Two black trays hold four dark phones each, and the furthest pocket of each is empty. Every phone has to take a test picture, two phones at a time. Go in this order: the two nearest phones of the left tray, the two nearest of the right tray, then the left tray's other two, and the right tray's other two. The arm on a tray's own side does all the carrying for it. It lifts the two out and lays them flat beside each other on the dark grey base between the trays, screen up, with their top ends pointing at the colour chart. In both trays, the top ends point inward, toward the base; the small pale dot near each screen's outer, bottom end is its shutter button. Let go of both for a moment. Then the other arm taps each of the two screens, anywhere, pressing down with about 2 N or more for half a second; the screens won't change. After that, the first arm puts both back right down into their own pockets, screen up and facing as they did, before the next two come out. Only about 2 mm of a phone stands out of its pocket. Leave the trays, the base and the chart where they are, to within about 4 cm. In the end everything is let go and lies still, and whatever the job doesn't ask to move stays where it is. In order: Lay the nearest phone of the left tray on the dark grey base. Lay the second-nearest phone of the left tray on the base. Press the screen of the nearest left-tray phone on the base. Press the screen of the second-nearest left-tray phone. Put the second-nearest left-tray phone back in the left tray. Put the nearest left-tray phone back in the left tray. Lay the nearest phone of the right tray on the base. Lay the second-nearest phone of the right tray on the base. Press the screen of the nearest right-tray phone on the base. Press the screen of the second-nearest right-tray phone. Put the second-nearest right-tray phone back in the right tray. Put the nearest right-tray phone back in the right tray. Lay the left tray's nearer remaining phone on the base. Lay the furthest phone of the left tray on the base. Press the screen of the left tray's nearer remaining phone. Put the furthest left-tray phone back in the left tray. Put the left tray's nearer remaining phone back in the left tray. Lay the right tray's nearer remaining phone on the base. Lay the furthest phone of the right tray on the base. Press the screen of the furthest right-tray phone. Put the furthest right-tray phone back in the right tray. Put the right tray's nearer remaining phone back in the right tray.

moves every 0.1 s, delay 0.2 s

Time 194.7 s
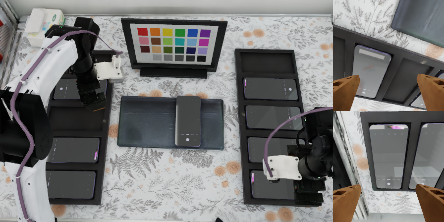C565 R578696289501600497504503600087 L439700358501600502529502404091

L475503514500523501500
L477507510499520501500
L482508506498518500500
L488506504499514500500
L494508501499510499500
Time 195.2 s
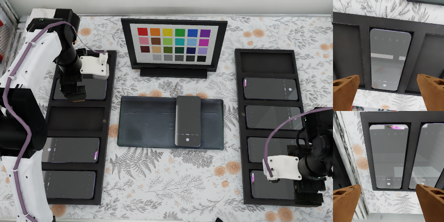C565 R578696289501600497504503600087 L429701365500600504508504400091

L497509499499506499500
L499511499499504499500
L499514499499503499500
L499515499
L499516499
